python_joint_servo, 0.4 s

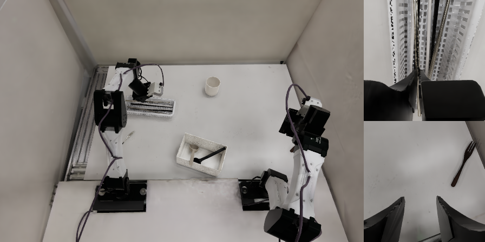R joints -26 42 47 -45 -4 -2, 205 -385 212, 69 -27 -67, -37 -93 0, 44. L joints -4 128 107 -64 21 88, 448 241 68, 5 -35 -93, -100 4 -7, 6. Camera -173 53 951, 49 -1 -87, -2 -100 0
right.servo_j([-0.452, 0.737, 0.823, -0.780, -0.064, -0.036])
right.gripper.move(0.044)
left.servo_j([-0.077, 2.230, 1.862, -1.119, 0.369, 1.532])
left.gripper.move(0.006)

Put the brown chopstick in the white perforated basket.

right.gripper.move(0.045)
left.servo_j([-0.076, 2.281, 1.806, -1.077, 0.418, 1.546])
left.gripper.move(0.023)
